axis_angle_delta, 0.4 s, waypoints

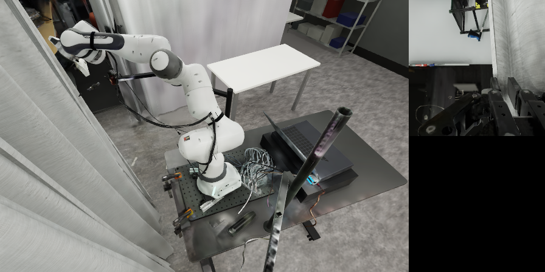R 637 -549 419, 80 16 -59, -19 98 0, 16. Camera 184 469 957, -21 -64 -74, -95 31 0

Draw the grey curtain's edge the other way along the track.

position: 0.1 0.0 0.5; rotation: -0.21 -0.89 0.41 0.8; gripper: 5.5
